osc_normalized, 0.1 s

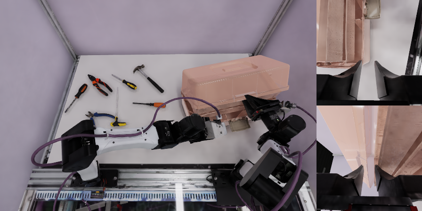R 282 -343 220, 96 30 0, 0 1 -100, 27. L 171 -156 161, 37 -76 -54, -92 -20 -34, 31. Camera -126 11 858, 51 2 -86, 1 -100 -2

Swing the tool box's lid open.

[0.000, 0.000, 0.000, 0.000, 0.000, 0.000, 0.39, 0.000, 0.000, 0.000, 0.000, 0.000, 0.000, 0.35]
